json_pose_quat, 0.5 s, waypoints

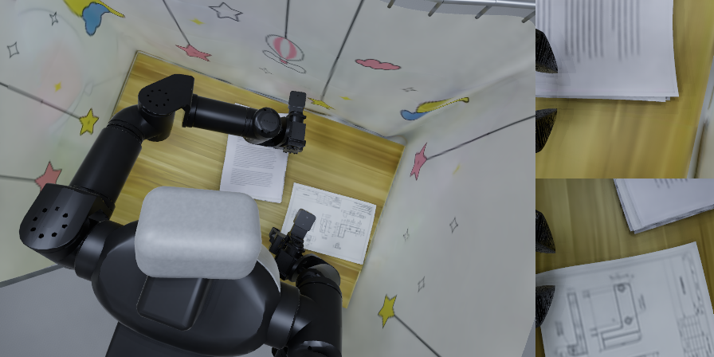R 91 -162 51, 15 6 -99, -13 -99 -8, 32. L 369 -82 37, 0 0 -100, 19 -98 0, 34. Camera 176 -77 1125, 7 2 -100, 33 -94 0
{"right": {"position": [0.091, -0.162, 0.051], "rotation": [0.033, -0.994, 0.068, -0.075], "gripper": 0.032}, "left": {"position": [0.369, -0.082, 0.037], "rotation": [0.001, -0.995, -0.096, -0.002], "gripper": 0.034}}

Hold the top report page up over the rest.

{"right": {"position": [0.081, -0.167, 0.034], "rotation": [-0.003, -0.998, -0.035, -0.043]}, "left": {"rotation": [0.001, -0.995, -0.097, -0.002], "gripper": 0.035}}
